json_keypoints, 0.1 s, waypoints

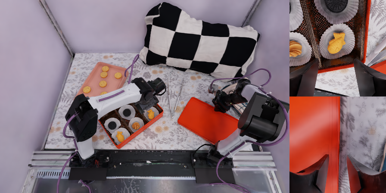R 288 -387 34, 28 42 -86, 84 -54 1, 34. L 254 11 106, 35 5 -94, 54 -83 15, 58. Camera -123 11 857, 51 2 -86, 1 -100 -2
{"right": {"points": [253.6, -436.6, 137.6, 264.8, -372.0, 33.5, 310.2, -401.3, 34.2]}, "left": {"points": [211.5, 5.0, 218.6, 274.7, -21.0, 112.4, 232.4, 43.9, 100.3]}}

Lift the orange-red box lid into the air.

{"right": {"points": [255.0, -437.2, 128.0, 266.4, -372.8, 23.8, 311.3, -402.2, 24.4]}, "left": {"points": [211.3, 26.1, 238.8, 275.4, -32.6, 144.6, 238.4, 43.5, 114.8]}}
